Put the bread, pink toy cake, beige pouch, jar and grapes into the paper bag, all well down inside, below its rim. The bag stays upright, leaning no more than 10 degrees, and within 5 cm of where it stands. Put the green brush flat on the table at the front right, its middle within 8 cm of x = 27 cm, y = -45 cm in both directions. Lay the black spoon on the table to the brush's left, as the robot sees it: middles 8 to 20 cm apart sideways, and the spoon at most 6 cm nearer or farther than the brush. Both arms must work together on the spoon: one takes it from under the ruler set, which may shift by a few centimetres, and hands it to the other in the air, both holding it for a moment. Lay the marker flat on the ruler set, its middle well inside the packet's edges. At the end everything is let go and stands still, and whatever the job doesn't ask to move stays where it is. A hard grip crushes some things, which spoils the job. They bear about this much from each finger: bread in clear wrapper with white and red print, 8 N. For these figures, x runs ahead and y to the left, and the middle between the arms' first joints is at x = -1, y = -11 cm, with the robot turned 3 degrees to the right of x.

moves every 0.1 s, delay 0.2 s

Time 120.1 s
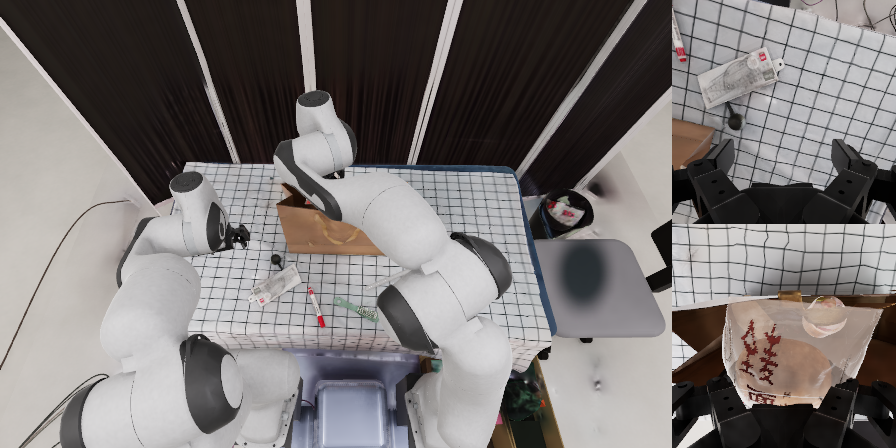C560 R487719402500600499600500499066e540637297 L417738366500600500402500479085e440629257

R499544504
R498544505
R498550505
R499540504
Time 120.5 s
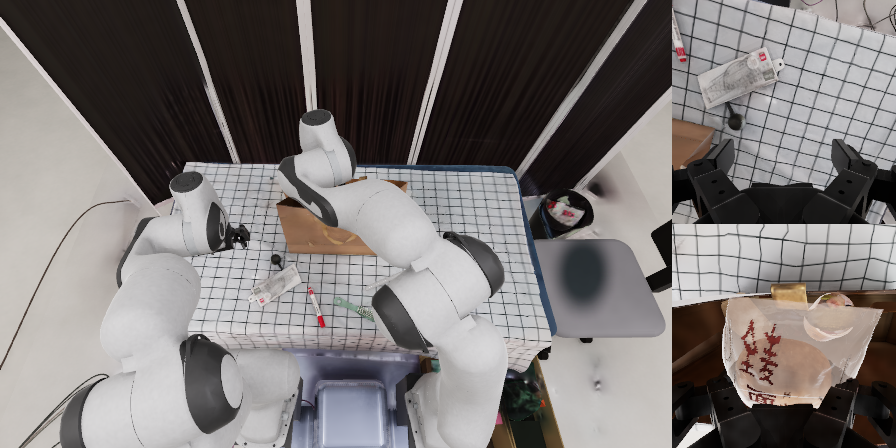C560 R487731402500600498600500499066e538638298 L417738366500600500402500479085e440629257

R500543504
R499544505
R499545505
R500536505e493509511
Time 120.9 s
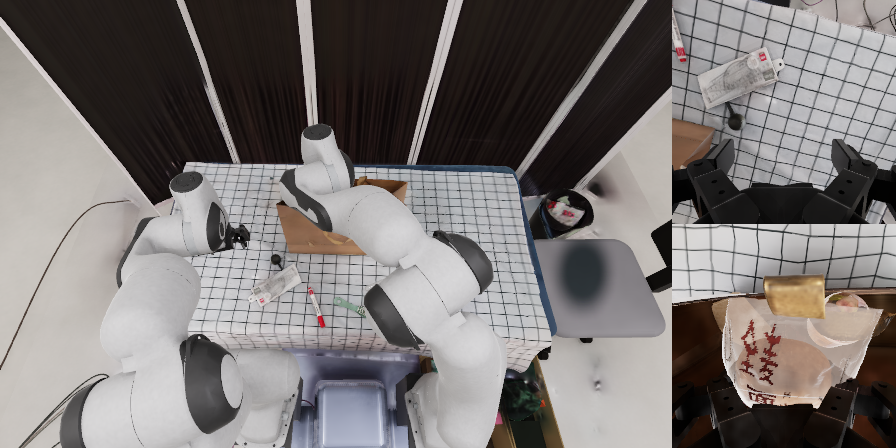C560 R487743402500600498600500499066e535641300 L417738366500600500402500479085e440629257

R500533505e494509511
R500528505
R501525505
R500521505
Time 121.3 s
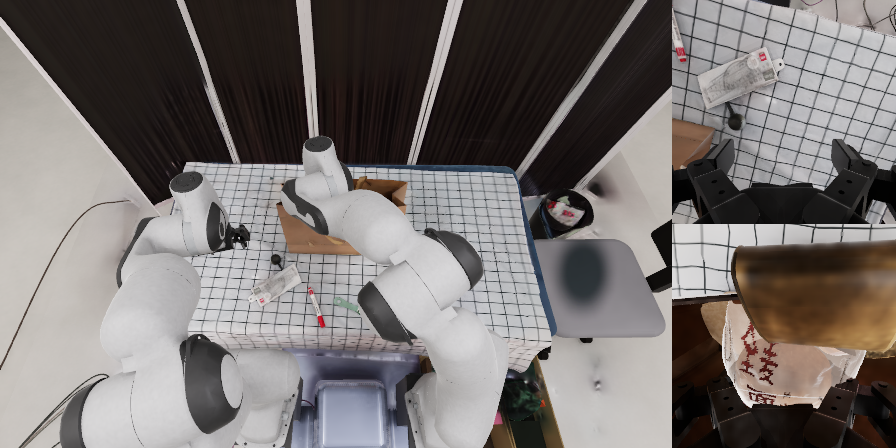C560 R486752402500600498600500499066e533643303 L417738366500600500402500479085e440629257

R499520504
R499518504
R499518504
R499518504
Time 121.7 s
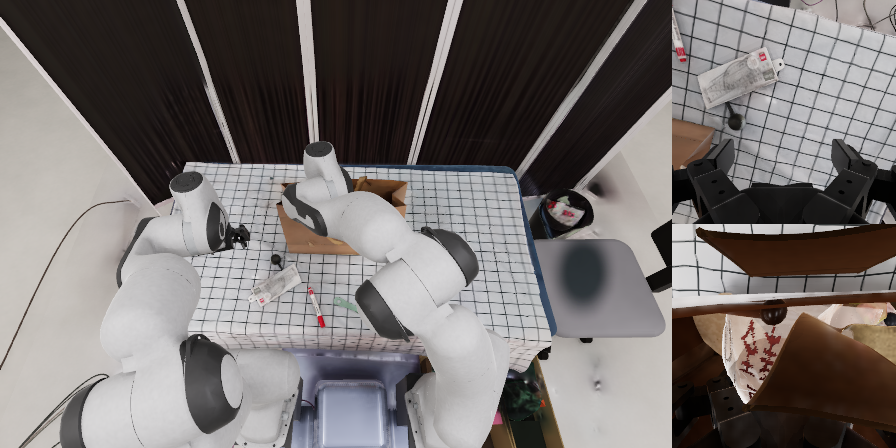C560 R487756402500600498600500499066e532644304 L417738366500600500402500479085e440629257

R500518504
R500518504
R500516504
R500512504
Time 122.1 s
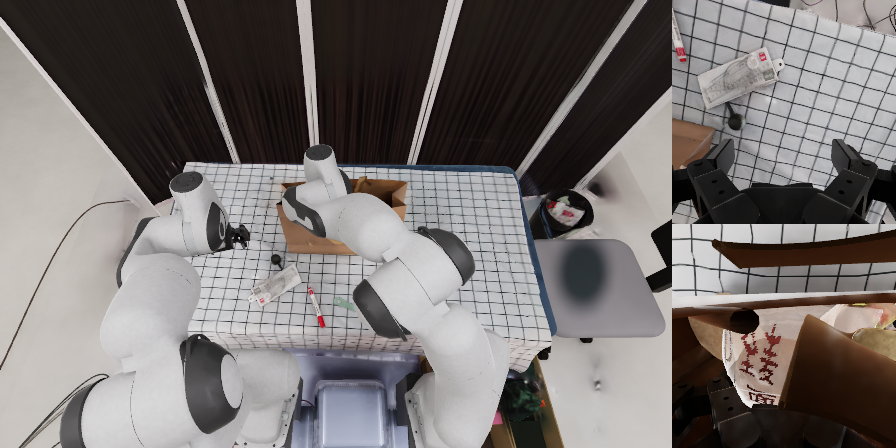C560 R487759402500600498600500499066e531645304 L417738366500600500402500479085e440629257

R499510504
R499508504
R499507504
R499507504
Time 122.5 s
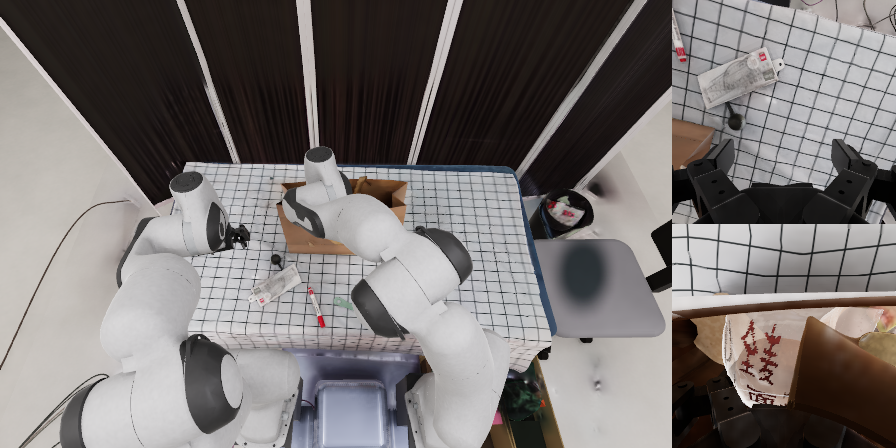C560 R487760402500600498600500499066e530646305 L417738366500600500402500479085e440629257

R500507502
R500506501
R500503500
hold
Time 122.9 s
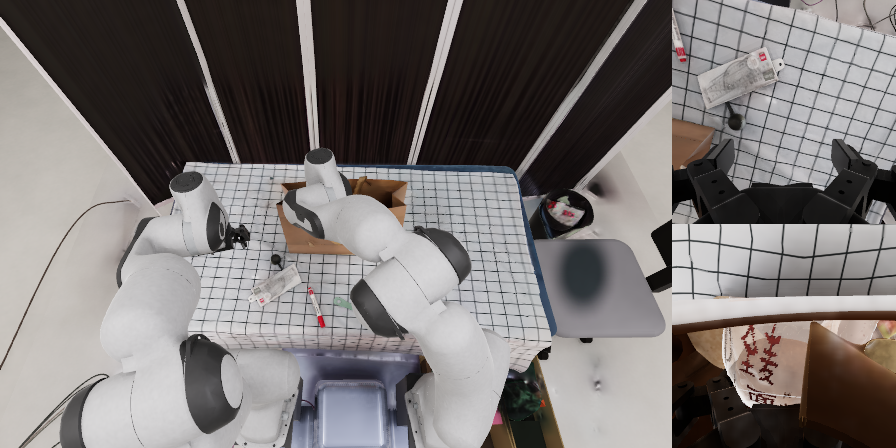C560 R486762403500600500600500499066e530646305 L417738366500600500402500479085e440629257

hold
hold
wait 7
R500498500500500500519
R500498500500500500519
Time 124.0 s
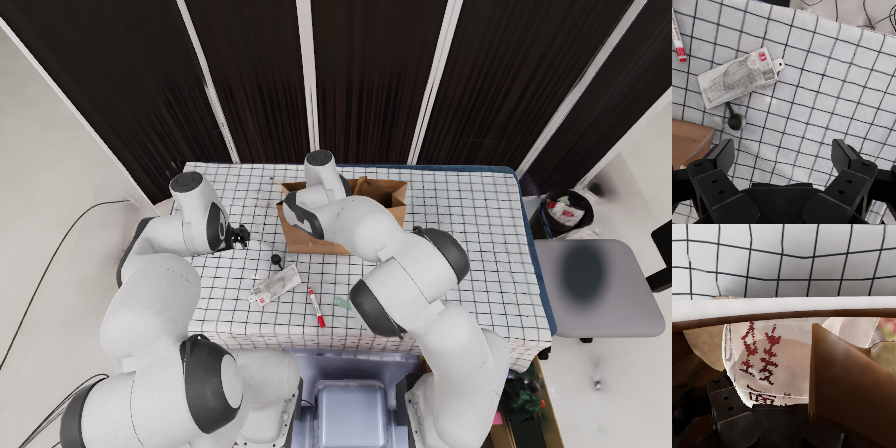C560 R486763403500600500600500499066e530646305 L417738366500600500402500479085e440629257

R500499500500500500516
R501499500499500500508
R501500499
hold
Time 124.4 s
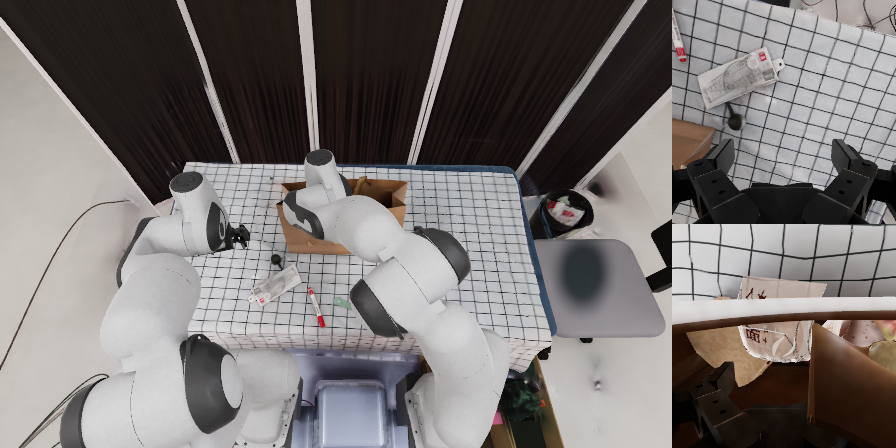C560 R486762403500600500600500499085e530646305 L417738366500600500402500479085e440629257

hold
hold
hold
hold
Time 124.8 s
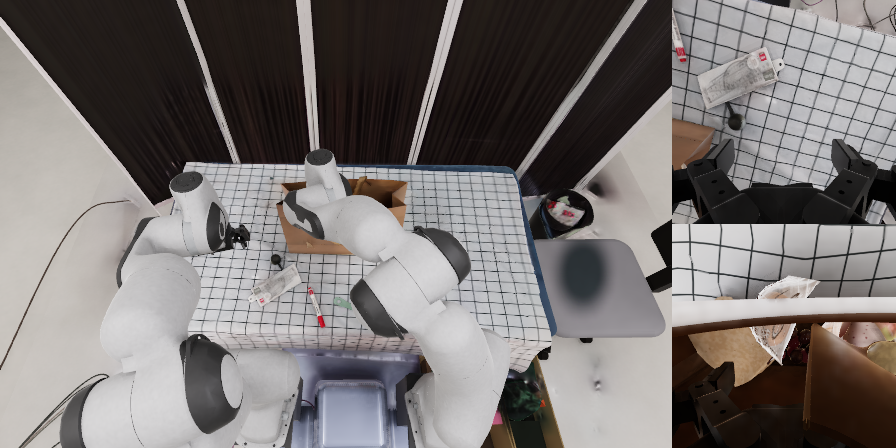C560 R486762403500600500600500499085e530646305 L417738366500600500402500479085e440629257

hold
R500487501
R499474501
R500460501
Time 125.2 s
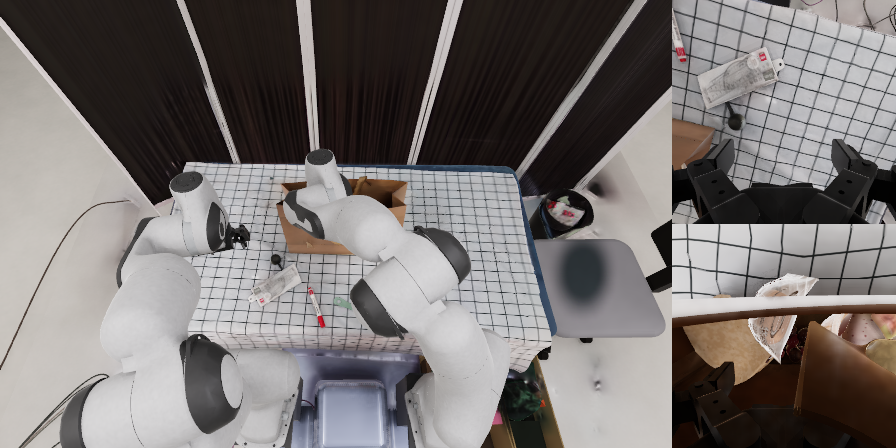C560 R487762403500600499600500499085e530646305 L417738366500600500402500479085e440629257

R501451501
R503447500
R504460499502500497500
R504462499502501496500
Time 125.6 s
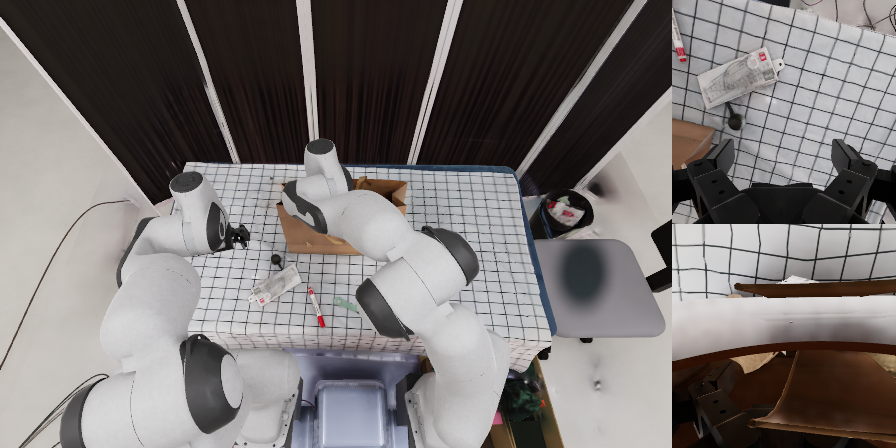C560 R485752403497600498600503500085e533643304 L417738366500600500402500479085e440629257

R505462498502501496500
R504458499502502496500
R504466500502502496500
R505463500502502496500
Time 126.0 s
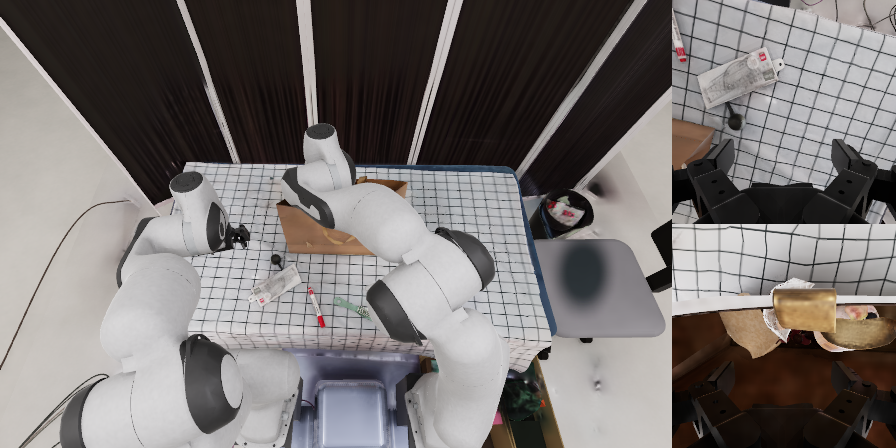C560 R485738403497600498600503501085e538640301 L417738366500600500402500479085e440629257

R505461500502503496500
R505456500502503496500
R504466500503503496500
R507468490503509496500
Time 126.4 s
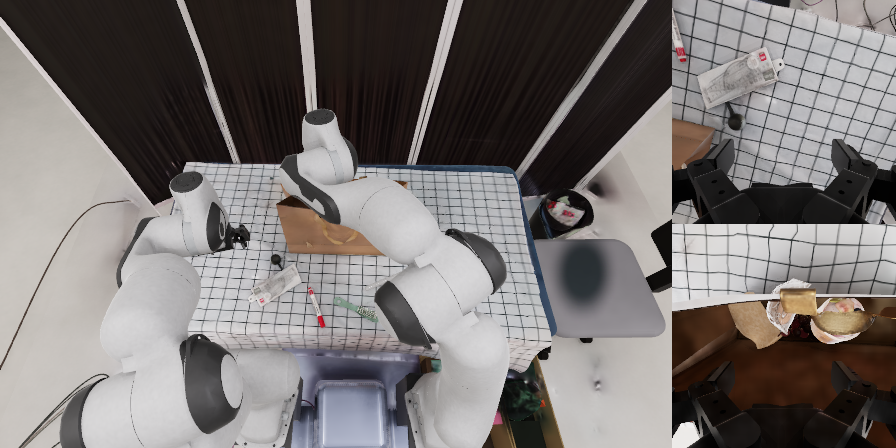C560 R485726402496600497600504501085e541637299 L417738366500600500402500479085e440629257

R510471480502515495500
R511476478502515495500
R513484470502519496500 L507508505
R516493463501523497500 L513517509501501500500
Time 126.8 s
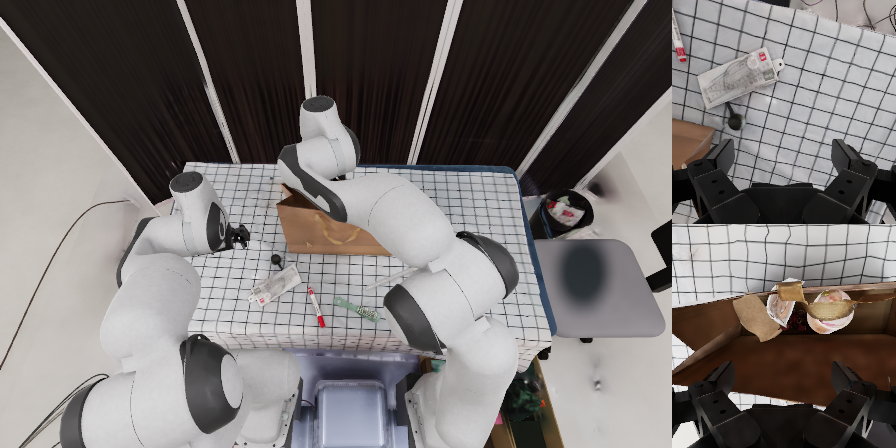C560 R486717400497600498600502494085e544635296 L417738366500600500402500479085e440629257

R517500459501524497500 L521527515
R517503459501523498500 L527535519
R516504463502520498500 L530537521500500499500
R514504465503520499500 L531539523
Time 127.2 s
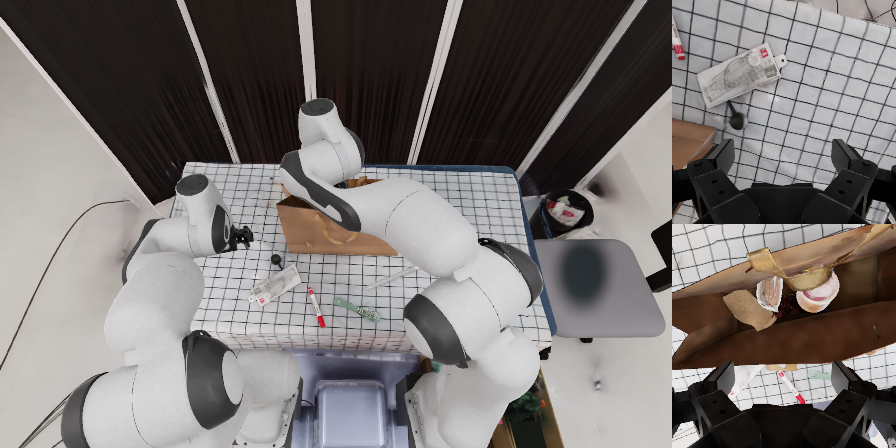C560 R488713390500600497596500471085e552631291 L420742368499600502402500481085e440628261

R513505467503520499500 L532540524500499499500
R511505468504519500500 L530538523
R510505468504519500500 L530538523500499499500
R509504470504518500500 L528536522
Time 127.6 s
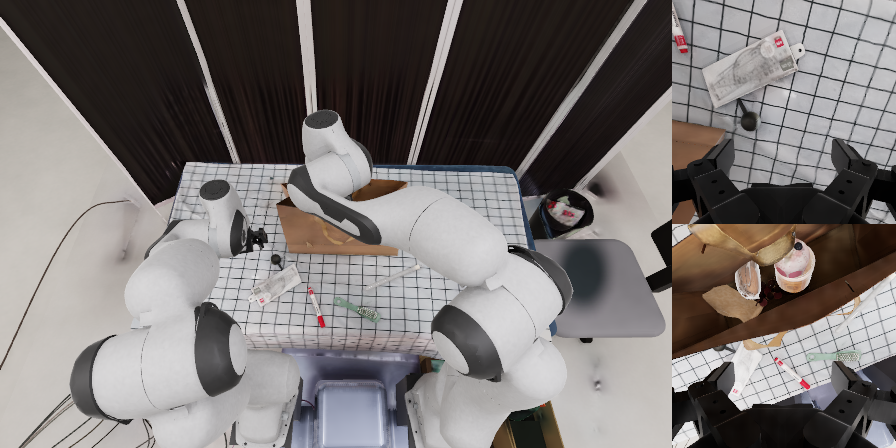C560 R491713381500600496589498455085e560629287 L428752372499600503401499483085e440627271

R508504473504516500500 L525532521
R507504478504513500500e524497484 L522528519499498498500
R505504485504510500500e517498487 L515519517
R506505489505508500500 L513515517
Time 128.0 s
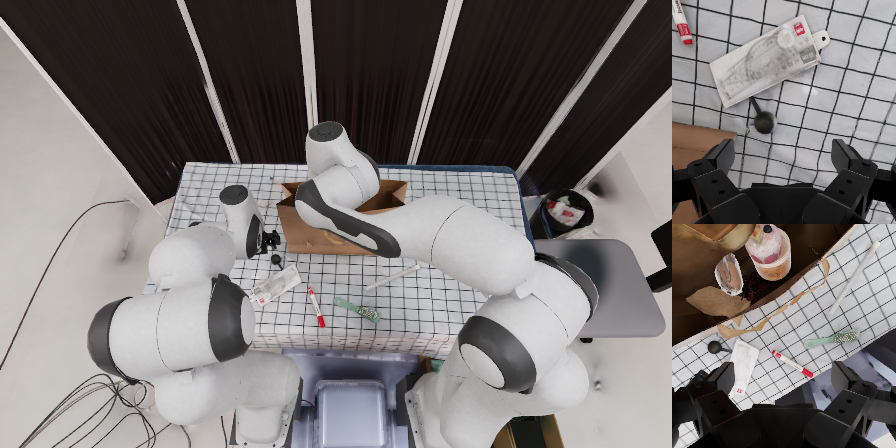C560 R493713372500600496580498440085e568627283 L436762376499600503401500485085e442627283

R506505492505508499500 L511512516
R506505493505508499500 L512511515
R505505494504507499500 L512511514500498499500
R504504495504506499500 L511511514
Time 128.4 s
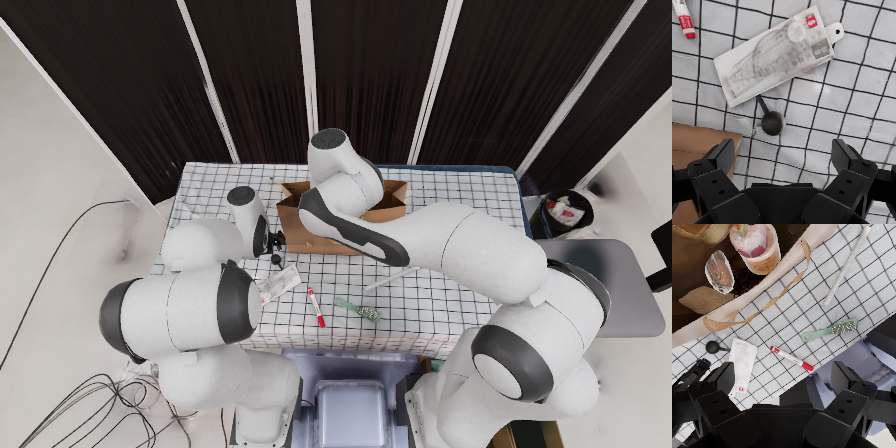C560 R494713368499600496576498435085e570627281 L438766378500600503401500486085e443627288

R504504496504506499500 L511511513
R505504496505506499500 L511511513
R505504496505505499500 L511510513
R504504497505504499500 L509508511
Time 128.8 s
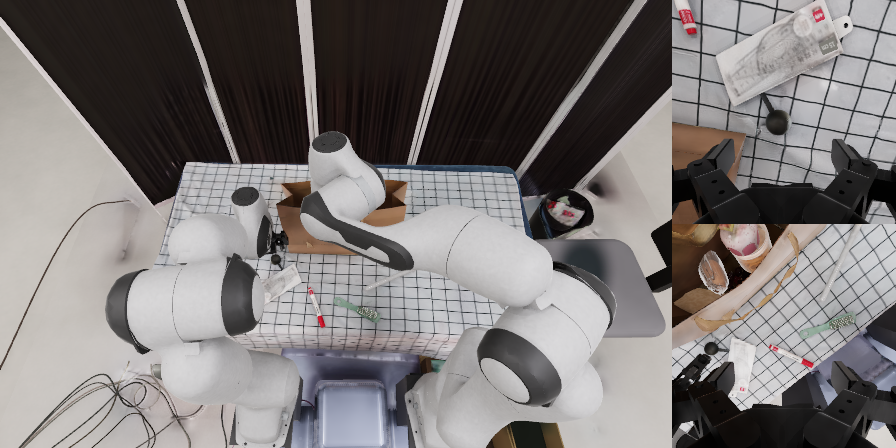C560 R494713366499600496573498432085e572627279 L440768380500600503401500486085e444628291

R503504499505503499500 L507505510
R503504501505503499500 L506504509
R503505503504502499500 L506503509500497499500
R503505503504502499500 L506502509500497499500
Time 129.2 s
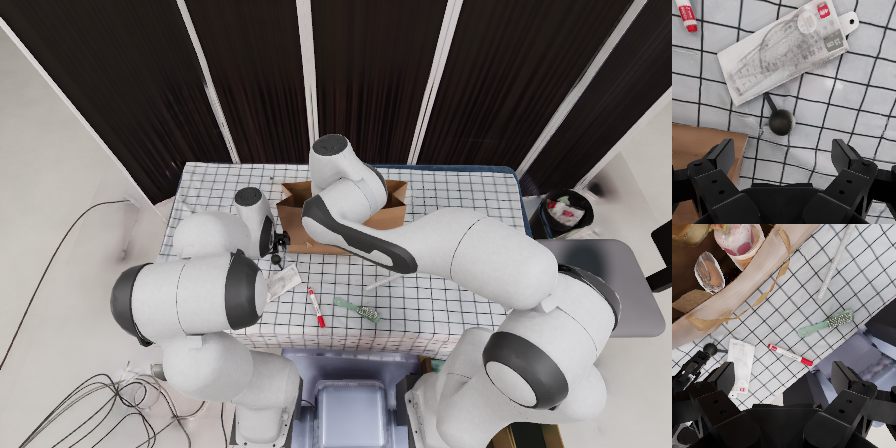C560 R495713365499600496571498430085e573627279 L441770380499600503401500487085e444628294

R502505503504502499500 L505503507
R502504502504501499500 L503502505
R501502500 L501502503
hold
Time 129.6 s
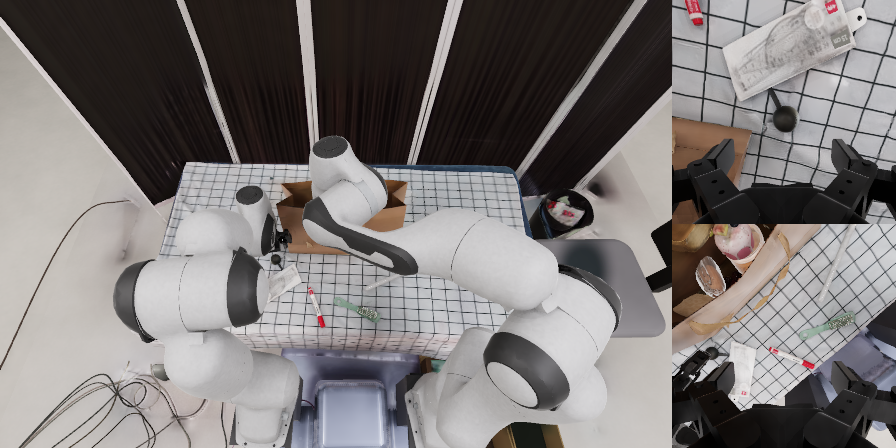C560 R495714365500600499570499429085e574627278 L442770382500600503401501484085e445629295

hold
hold
L499499499
L499499499
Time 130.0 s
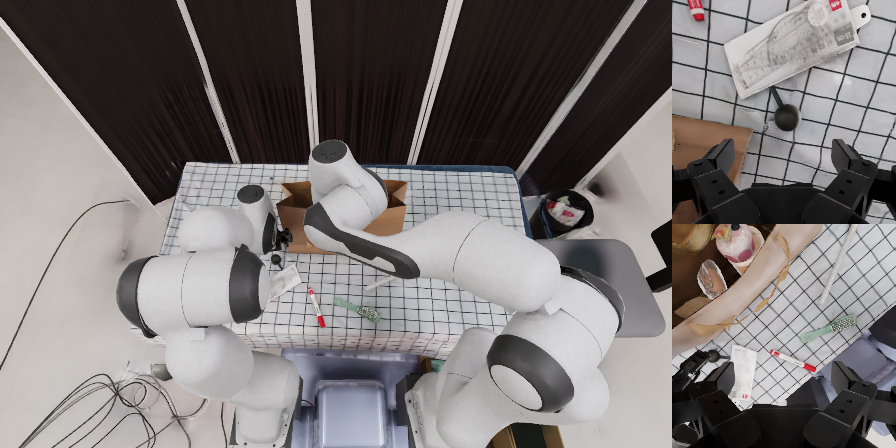C560 R495715365500600500570500429085e574627278 L443771383500600503401501484085e445629297

L499499499
L499499499
L499499498
L499499498
L499499498
R499504500500502500500e498500500 L500499498
R498511497500506501500e496500499 L500499498
R496521493500511501500e493499497 L500499498
R494534488500518501500e490499495 L500499498
R494546482499525502500e486499494 L500499498
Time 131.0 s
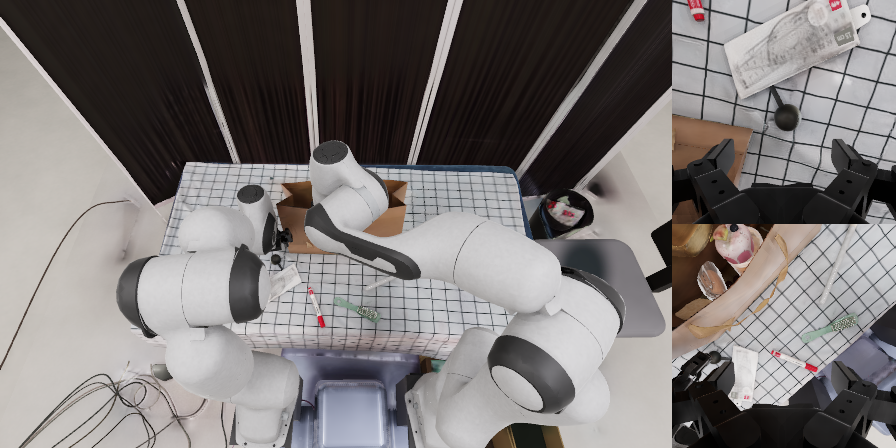C560 R496716365500600501568500427085e574627277 L443771383500600503401501484085e445629297

R495558477498531502500e482499494 L500499498
R499566474497535502500e480500494 L500499498
R505571472497539502500e479500496 L499499499
R511573471497542502500e479500497
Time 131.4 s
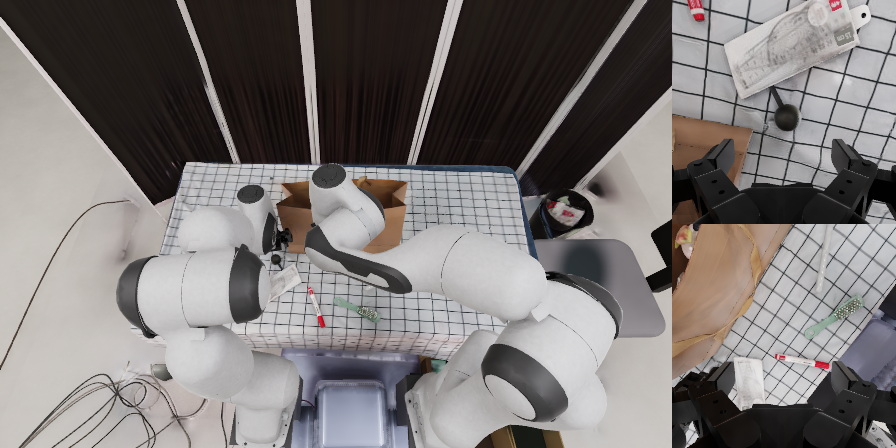C560 R495731359500600502545502411085e571626275 L443771383500600503401501484085e445629296

R517572470498543502500e480501498
R522568470498543502500e481501499
R526562470498541502500e483501500
R527554472498538501500e486501501
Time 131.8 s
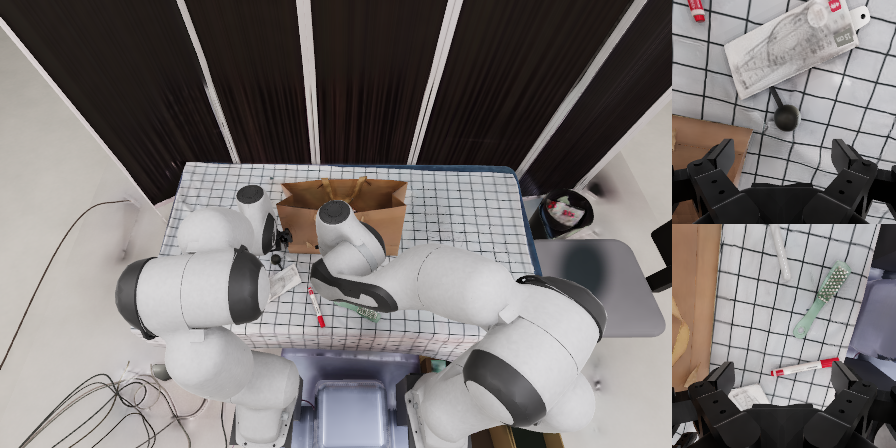C560 R499753350501600501505501400085e565627274 L442770383500600503401501484085e445629296

R525544476499534501500e488501502
R519533481499528501500e490501503
R512522487499520502500e493501503
R504511494499512502500e496501503
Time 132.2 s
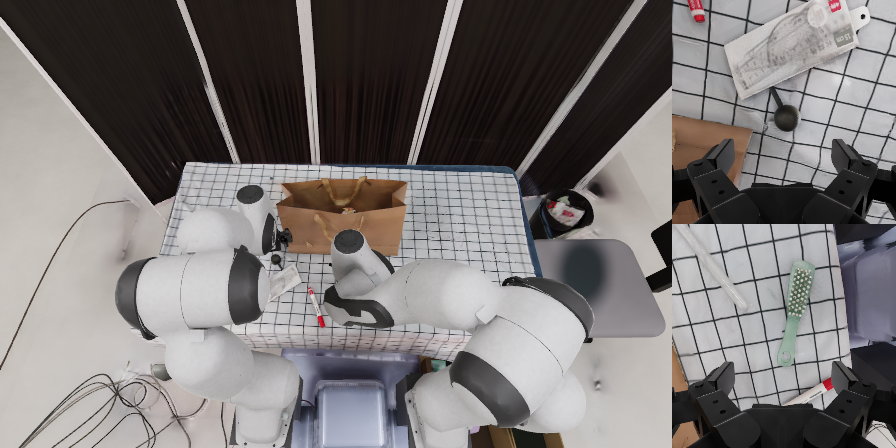C560 R508768342502600501471501404085e561627274 L442770383500600503401501484085e445629296

R499505498499507502500
R496501500499505502500
R495501501499504502500
R495501500499503502500
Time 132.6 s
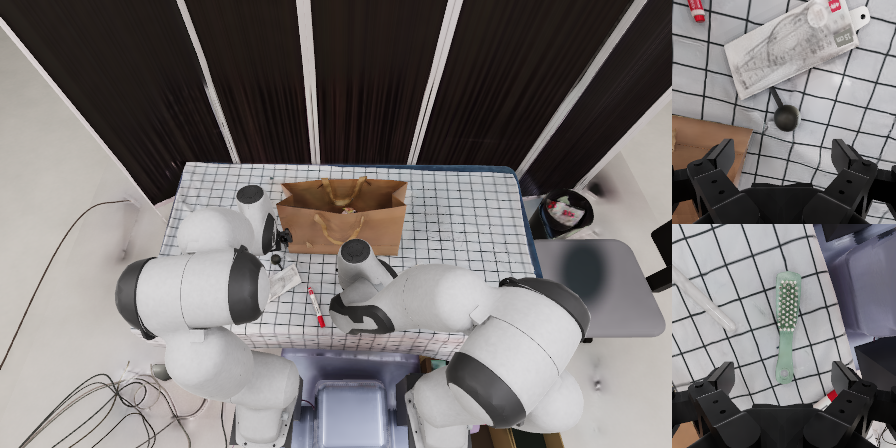C560 R510770340502600501464501407085e560627274 L442770383500600503401501484085e445629296

R495501500499503502500
R496501500
R497501500
R498501501
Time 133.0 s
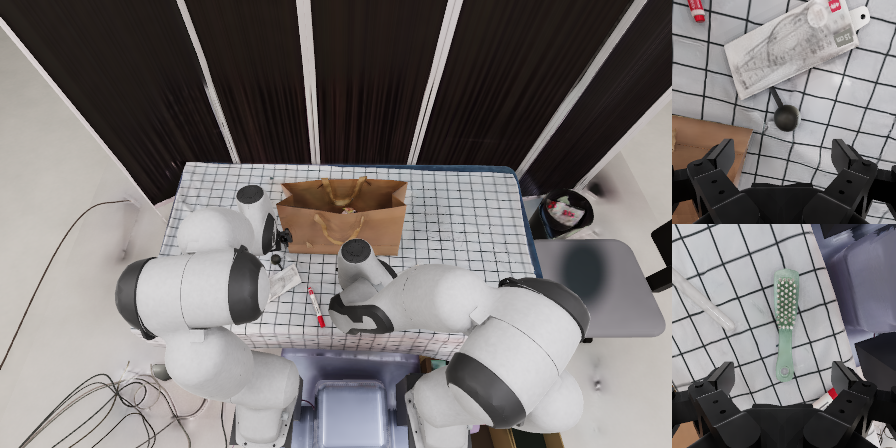C560 R510770340501600501461501408085e560627274 L442770383500600503401501484085e445629296

R498501501
R498501501
hold
hold
